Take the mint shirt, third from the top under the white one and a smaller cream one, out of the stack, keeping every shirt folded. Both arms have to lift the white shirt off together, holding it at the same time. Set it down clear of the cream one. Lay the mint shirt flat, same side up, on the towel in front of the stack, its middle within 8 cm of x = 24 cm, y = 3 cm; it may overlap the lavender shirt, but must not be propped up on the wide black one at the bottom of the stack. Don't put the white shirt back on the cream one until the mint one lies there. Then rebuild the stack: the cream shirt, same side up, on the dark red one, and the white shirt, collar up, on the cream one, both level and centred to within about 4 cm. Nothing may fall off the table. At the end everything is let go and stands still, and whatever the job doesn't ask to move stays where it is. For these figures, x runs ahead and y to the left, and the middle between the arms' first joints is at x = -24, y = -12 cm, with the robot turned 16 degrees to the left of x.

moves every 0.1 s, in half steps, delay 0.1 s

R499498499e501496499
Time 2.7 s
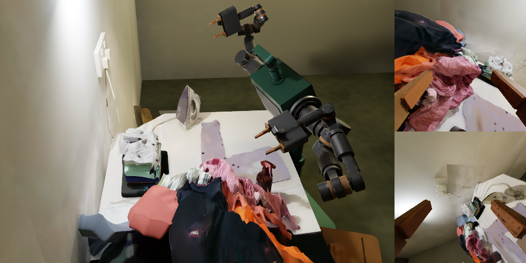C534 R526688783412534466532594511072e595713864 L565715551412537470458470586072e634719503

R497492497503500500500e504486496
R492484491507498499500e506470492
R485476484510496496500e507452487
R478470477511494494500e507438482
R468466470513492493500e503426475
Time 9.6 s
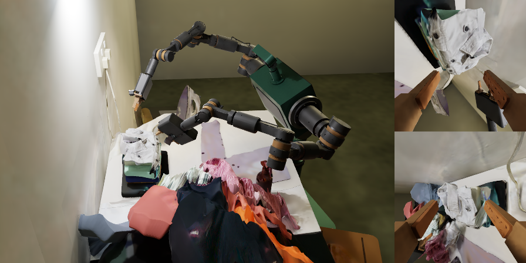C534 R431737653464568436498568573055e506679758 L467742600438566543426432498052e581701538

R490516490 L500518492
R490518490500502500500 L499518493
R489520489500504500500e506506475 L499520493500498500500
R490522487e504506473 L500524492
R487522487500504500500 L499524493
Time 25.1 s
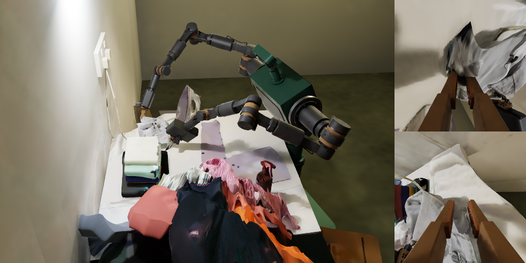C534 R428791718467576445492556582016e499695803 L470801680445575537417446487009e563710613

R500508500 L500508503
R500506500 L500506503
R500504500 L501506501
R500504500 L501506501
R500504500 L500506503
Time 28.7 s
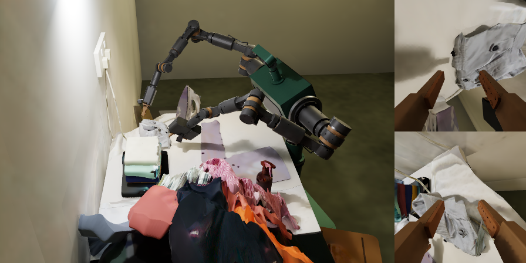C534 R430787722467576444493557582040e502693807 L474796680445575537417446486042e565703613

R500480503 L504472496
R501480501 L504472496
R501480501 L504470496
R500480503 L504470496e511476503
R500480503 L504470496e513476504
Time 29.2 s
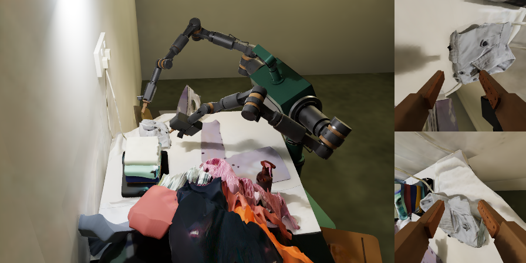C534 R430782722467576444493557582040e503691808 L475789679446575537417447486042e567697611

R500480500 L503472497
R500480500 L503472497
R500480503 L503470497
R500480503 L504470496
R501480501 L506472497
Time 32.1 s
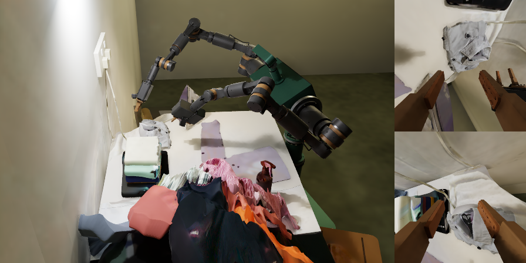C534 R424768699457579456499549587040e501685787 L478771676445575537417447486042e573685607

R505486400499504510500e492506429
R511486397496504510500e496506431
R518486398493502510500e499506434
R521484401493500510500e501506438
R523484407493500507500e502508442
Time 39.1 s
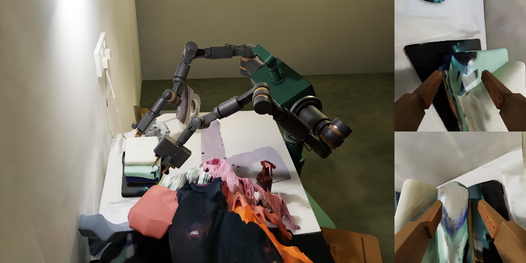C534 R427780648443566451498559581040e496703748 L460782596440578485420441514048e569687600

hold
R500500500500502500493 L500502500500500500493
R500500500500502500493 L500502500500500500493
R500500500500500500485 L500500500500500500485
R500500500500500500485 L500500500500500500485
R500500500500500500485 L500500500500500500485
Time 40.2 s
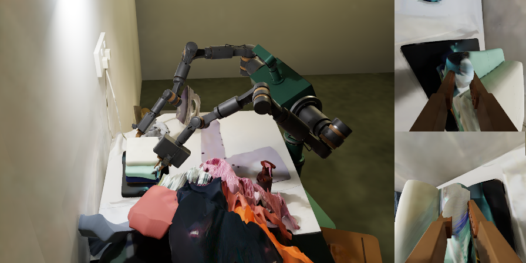C534 R427780647443566451498559581014e497703748 L460781596439578485421440515015e569687600

R500500500500500500494 L500500500500500500494
L500500500500500500494
L500500500500500500494
hold
hold
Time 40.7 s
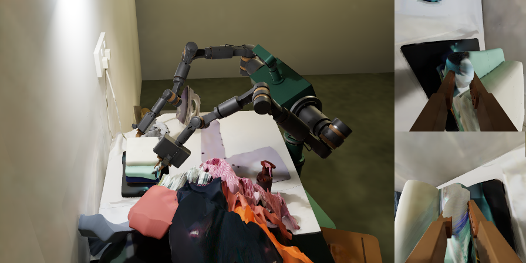C534 R427780647443566451498559581014e497702748 L460781596439578485421440515015e569686600

hold
R500488500500500506490 L501490501
R503476500500500508490 L503478500
R504470501500500506490 L503474500
R504470501500500506490 L501474501
R503470500499502507490 L501474501500502500490
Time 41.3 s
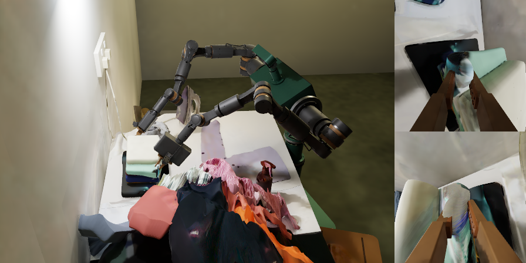C534 R428776647440564451495558581014e497700749 L461779597439578485421441515015e571685599

R510476501499502507490 L507476501500502497490
R517480506 L514480503499502496490
R520480506500502503490 L516482504
R520480506500504506490 L516482504500502497490
R516486504 L511484503
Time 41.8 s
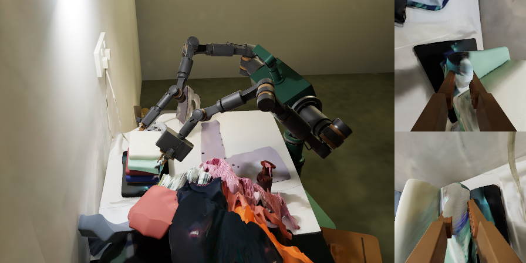C534 R431771648436560452494558581014e498696751 L464774597441579485419443517014e573681597

R518494504 L513492502500502497490
R524498504 L518498504499502496490
R527498507500504500490 L521498504499502496490
R527498507 L521498504499504496490
R528498506499504499490 L521498504499504496490
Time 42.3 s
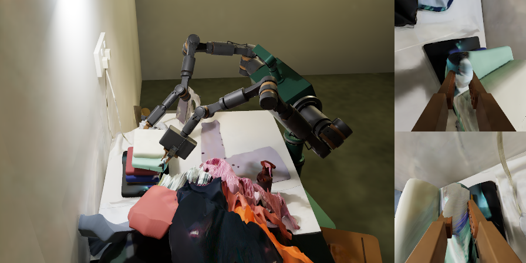C534 R437769650434560454495557582014e499694752 L468772599444581486418447519014e575678596

R528500506 L521498504499502496490
R525500506 L521498504499502496490
R525498506500502500490 L521498504499502496493
R527498507500504500490 L521498504499502496495
R528498506 L521498504499502496495
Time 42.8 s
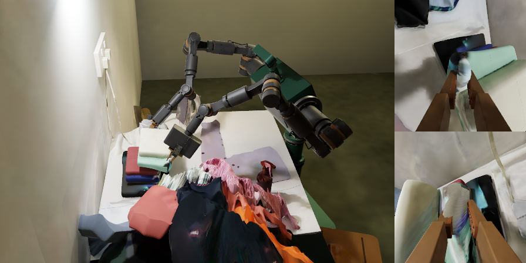C534 R444769652433560456497557582014e500691753 L474772600447584486416451523011e578675595

R528500506500504500490 L520498503499502496490
R527500507 L521498504500502494490
R528498506497502500490 L521500504500502494490
R528498506497504500490 L520500506
R528500506 L521498504499502496490
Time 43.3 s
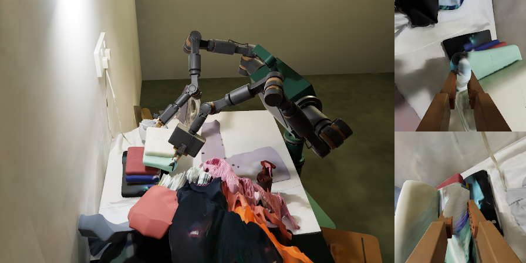C534 R451769654432559457499558582014e501689753 L480772601451586486414455526011e580672594

R527500504 L521498504
R527500507499504499490 L521498504500502497490
R527500507 L521498504499502496490
R528498506500504500490 L520498503500502494490
R528498506 L521498504500500494490
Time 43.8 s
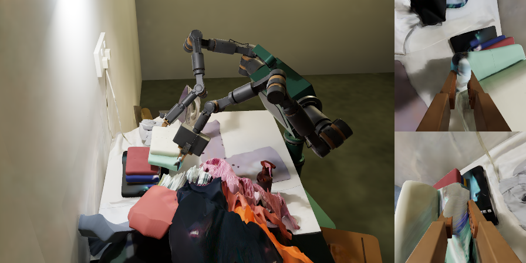C534 R458769656431559459501558582014e502688752 L486772602454588486413459529011e582670594

R527498504 L521498504499500496490
R528500506499504499490 L518498504499502496490
R528500506 L521498504
R528500506 L523498503500500497490
R528500506500504500490 L521498504499500496490
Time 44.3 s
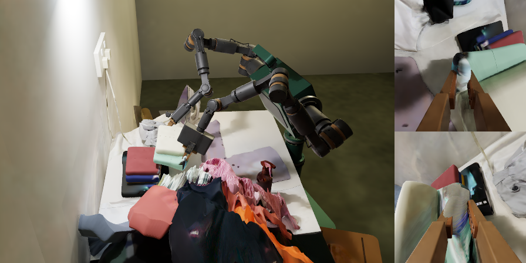C534 R465769657430559461503558582014e504686751 L491772603458589486413463532011e584668593

R527500507 L520500503499502496490
R528500506 L520500503500502494490
R528498506499504499490 L521498504
R528500506 L521498504499500496490
R528500506 L523498503499500496490
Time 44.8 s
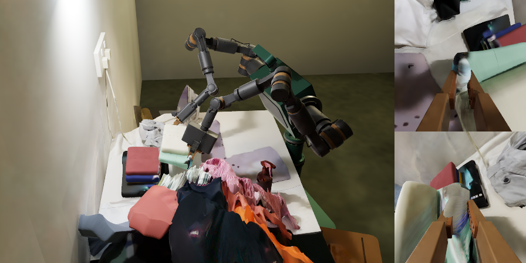C534 R473769659429560463505557582014e506684749 L498773604462591486412468535011e586666592

R527500507500504500490 L521500504500500497490
R528500506 L520498503499500496490
R530498504 L520498503499500496490
R528500506497504500490 L521500504501500496490
R527500507 L521498504500500494490
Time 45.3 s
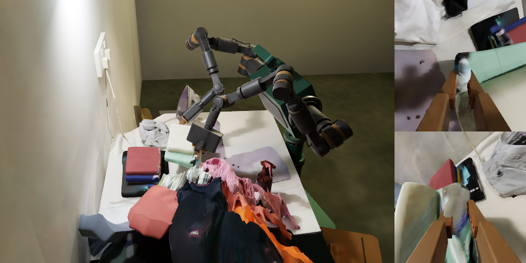C534 R480769661428559464507558581014e508682746 L504773605466593485411473538011e588664592

R525508506 L517506503
R521516504500502497490 L517514503500500497490
R521518504 L517516503
R521518504500504497490 L517516503500500497490
R518516504 L513514502
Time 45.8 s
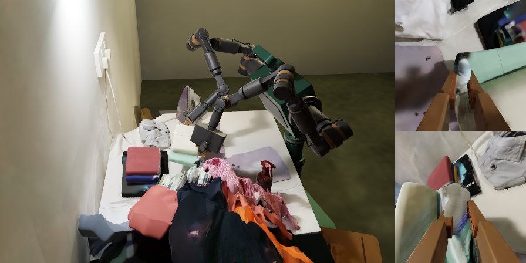C534 R486771662428560466509558581014e509683743 L508775606469594486411476540011e589664592

R513520502 L507518501
R510524501497502497490 L506522500499498499490
R508528503 L507524499
R508528503499500496490 L507526501
R510528501 L507526501
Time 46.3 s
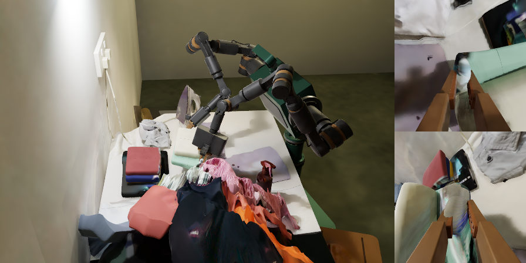C534 R489777663428561466512558580013e508686740 L511780607470594485412478541011e588665594

R508528503499502496490 L506524500500498497490
R508528503 L506524500
R508528503499502496490 L506526500
R510528501 L507526499
R510526501 L508526500500498500490
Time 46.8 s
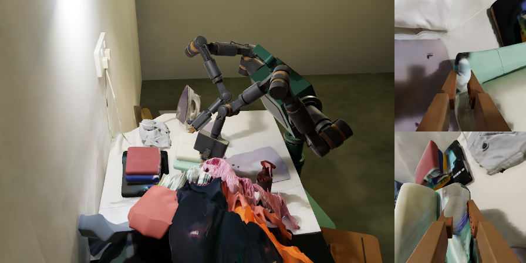C534 R491784663430563466514558580013e507691738 L513787607471594485412479542011e586667596

R510528501499502496492 L506524500
R508526503499502496495 L506522500500498497490
R508524503499502496495 L506522500
R507522501 L506520500
R507520501 L504518499
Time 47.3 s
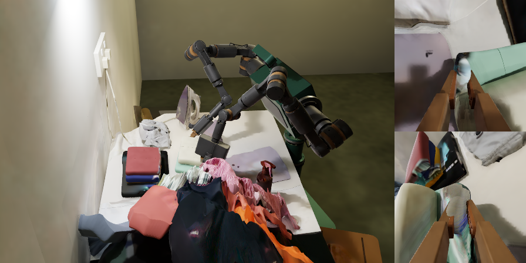C534 R493791664431565467516558580012e506695735 L514793607472595485412481543011e583669599

R506518500 L504516499
R504514501 L503512500
R504512501 L503510500
R503512500499502499490 L503510500499498499490
R503512500 L501510499
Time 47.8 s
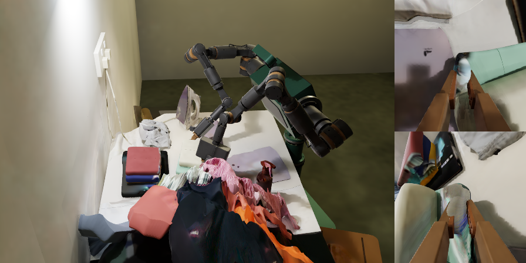C534 R494795664431565467517558580011e505698733 L515797608472595484412482543011e582670601

R504510501 L500508500
R504510501 L501508499
R501510501 L501506499
R501508501 L501506499
R503508500 L500506500
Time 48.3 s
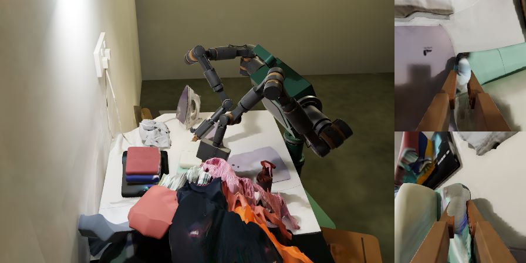C534 R495798664432565467517558579011e505700732 L516799608473595484412482544011e581672602

R503506500 L501506499
R501506501 L501504499
R500506500 L500504500
R501506499 L500504500
R503504500 L501504499
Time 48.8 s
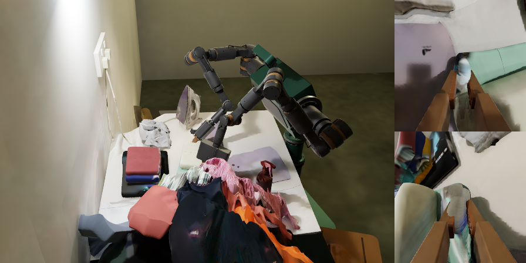C534 R495799664432565467517558579011e505702732 L516800608473595484412482544011e581672603

R501504501
R501504501 L500504500
R503504500 L500504500
R501506499 L501504499
R500506500
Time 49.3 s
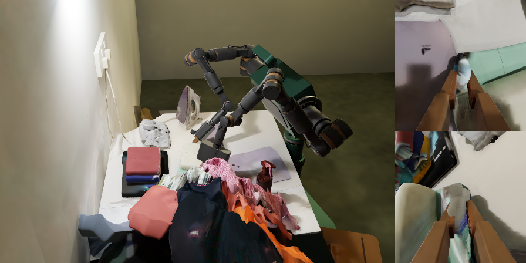C534 R496800665432565467517558580011e505703731 L516801608473595484412482544011e581673604

R501504501 L499504499
R503504500500502497490 L500504500
hold
hold
hold
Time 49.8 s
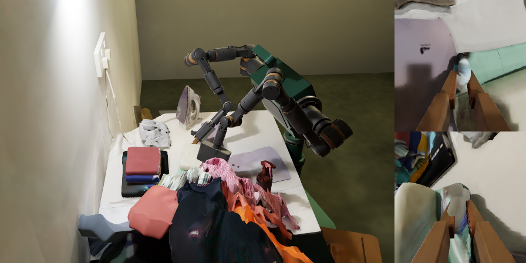C534 R496802665432566468518558580010e505703731 L516802608473595484412482544011e581673604

hold
hold
R500500500499500499529 L499500499500498500532
R499500501499500501529 L499500499500498500532
R500500500501498501522 L500500500499504499525
R500502500500500500510 L501500501499504499514
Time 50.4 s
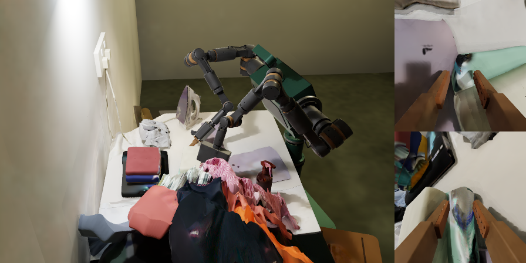C534 R496802665432565467518559579033e505703731 L516802607473595483410482540034e581673604

hold
hold
hold
hold
R506490503 L501488501
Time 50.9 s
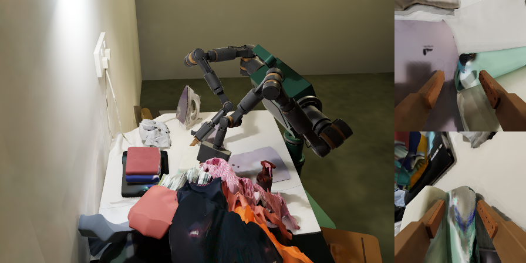C534 R496802665432566467519558579038e505704731 L516802607474595483410483541042e580673604

R510480504 L503476503
R510476504 L504472504
R510476504 L503472503
R513476504 L503472503
R508486503 L503482503
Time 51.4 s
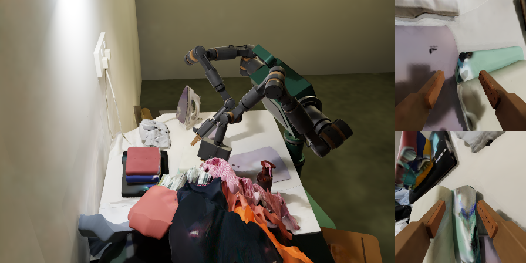C534 R499797666432566467519559579038e506700731 L517796608474595483411483541042e583670602

R507486499 L504482504508500503500
R509480497 L508478509514500506500
R511476497 L508474509515498507500
R506486497 L504484504508500503500
R507488493500498500500 L507486507515500507500
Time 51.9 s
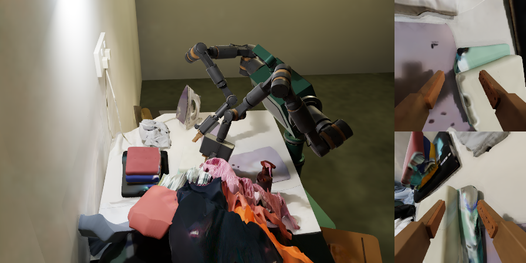C534 R501792666432566467519559579038e507696732 L519791609471595491411476539042e587665596

R510484490 L513482516528500514500
R506488492 L510486507520498509500
R507488490 L510486507520498509500
R509482489500498500500 L511482514530500513500
R509486492 L510488507518500507500
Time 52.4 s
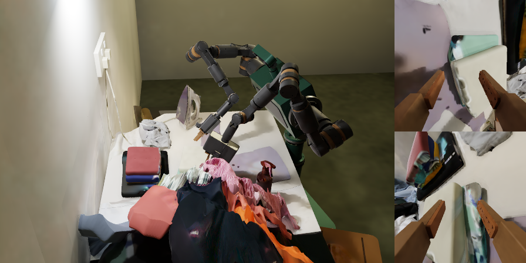C534 R503789664432566467518559579038e509694731 L521787613462592511414460533042e592661588

R507488493 L510488507518498507500
R510484487 L513484516528498514500
R507488490 L510488507520500509500
R506488492500498500500 L511488506518500507500
R509484489 L511482514530500513500
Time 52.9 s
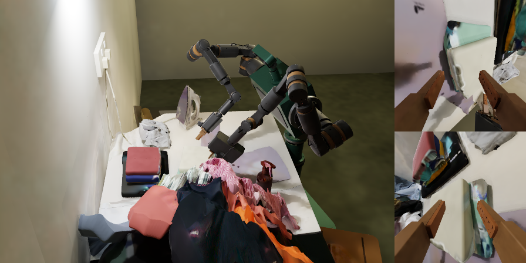C534 R505785661433566466517559579038e510692730 L524783616453584528418447523042e596659579

R506486492 L511490509520498509500
R503496497 L504498501
hold
hold
hold
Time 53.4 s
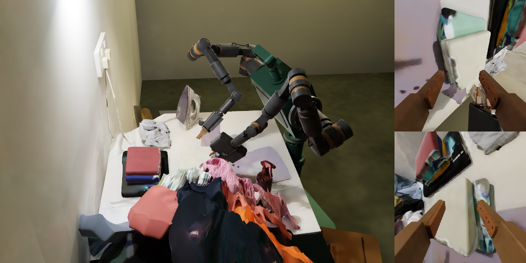C534 R506783660433566466517559579038e511691730 L525782617449578537421441516042e596660574

R493510496500498500500 L497510503
R487520493 L494518506
R486524494500496500500 L494522506499496499500
R487522493 L493522504
R492514497 L496514504
R493514496500498500500 L496514504500498500500
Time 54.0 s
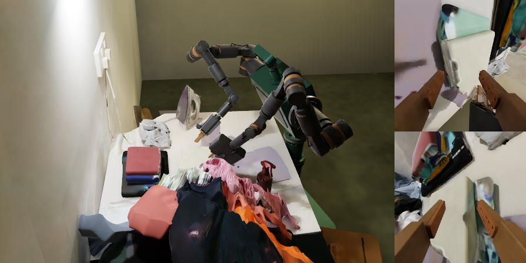C534 R504788658434566464515559580038e509694730 L524786618449578535421441515042e593661579

R490518496 L494516506
R490518496500498500500 L496518504
R490516496 L496514504500498500500
R492514497500498500500 L497514503
R493514496 L497512503500498500500
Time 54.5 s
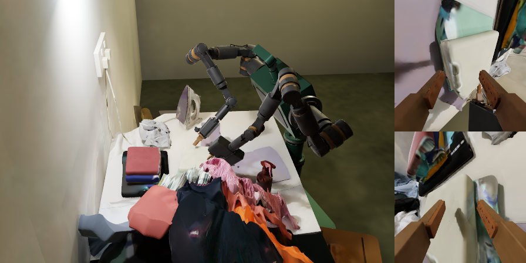C534 R501792657434566462513559580038e508697730 L523789620448578535421441514042e589663583

R494510497 L497510503
R496510499 L497510503
R496510499 L496510501
R496510499 L496510501
R494508497 L499510501
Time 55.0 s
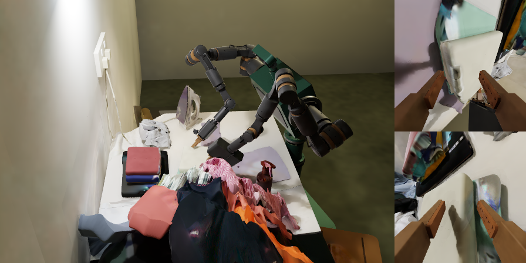C534 R500795656435566462513559580038e507699730 L522792620448578534420441513042e587665585

R497508497 L499508501
R499506499 L499506501
R497506500 L499506501
R496506499 L499508501
R497506497 L499506501
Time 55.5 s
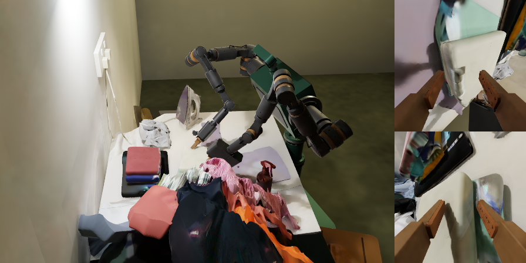C534 R499796656435566462513559580038e507701729 L521794620448578534420441513042e585666586

R499504499 L499504501
R499504499 L499504501
R497504500 L499506501
R497506500 L499506501
R499506499 L499504501
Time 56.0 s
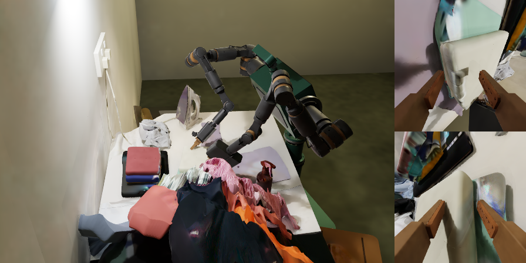C534 R498797656435566462513559580038e506701729 L521795621448578534420441513042e584667587

R499504499 L499504501e497502514
R499504499 L499506501e497502514
R497504500 L499506499
R497504500 L500504500
R499504499 L500504500
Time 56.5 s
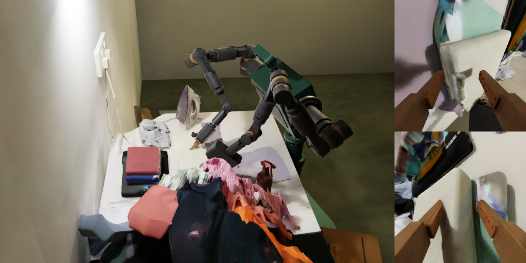C534 R498799655435566462513559580038e506702729 L520796621448578534420441512042e583668589

hold
hold
hold
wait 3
R500500500500500500493 L499500501500500500493
R500500500500500500493 L499500501500500500493
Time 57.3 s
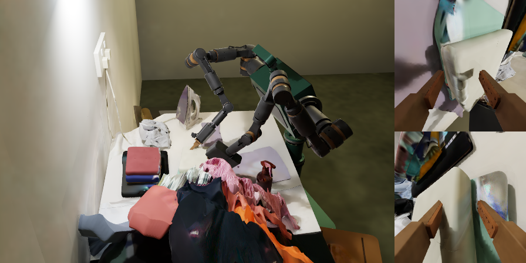C534 R498799655435566462513559580037e506703729 L520796621448578534420441512040e583668589

R500500500500500500485 L500500500500500500485
R500500500500498500485 L500500500500500500485
R500500500500500500485 L500500500500498500485
R500500500500500500487 L500500500500500500485
R500500500500500500489 L500500500500500500488
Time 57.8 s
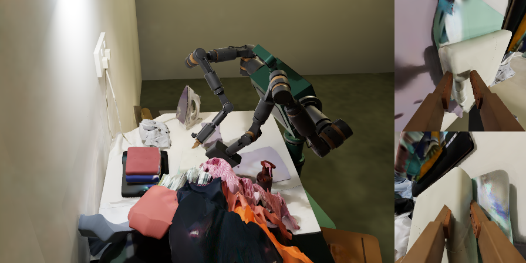C534 R498799655435565462512559580016e506703729 L520797621447578534420441512017e583668589

R499500501501500501490 L500500500500500500490
R500500500501500501494 L500500500500500500491
R500500500500500500494 L500500500500500500495
R500500500500498500494 L500500500500500500495
L500500500500500500495
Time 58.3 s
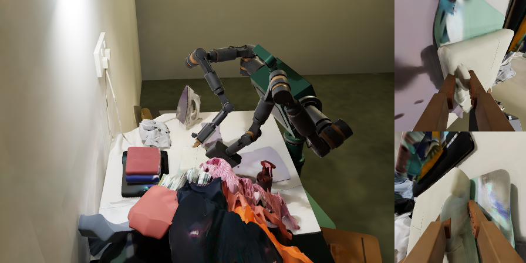C534 R498799655435565462512559580016e506703729 L520797621448578534420441512013e583668589

hold
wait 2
R497488500 L499488499
R496476499 L497476500
R496472499 L494470500
R496472499 L493470499
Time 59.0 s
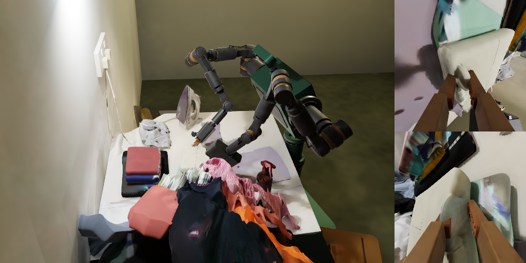C534 R498796655435566461512559580016e506701730 L520794621448578534420442512013e585667588

R493472499 L494472497
R489472497 L492474497
R487474496 L487476498500498500490
R486474497 L487476498
R484474496500498500490 L486476497
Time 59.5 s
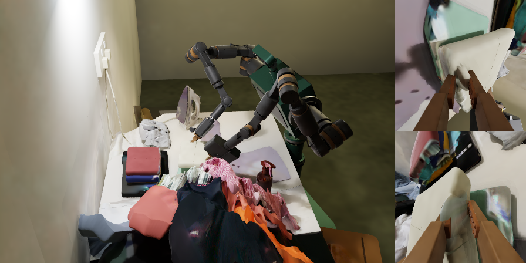C534 R495789654435566462512559580016e507696733 L518788621448579534420442512013e589664583

R484474496 L486476497501498501490
R484476496 L486478497
R484476496 L486480497500498500493
R483476494499498499490 L484478496500496500495
R483476494 L484478496500498500495
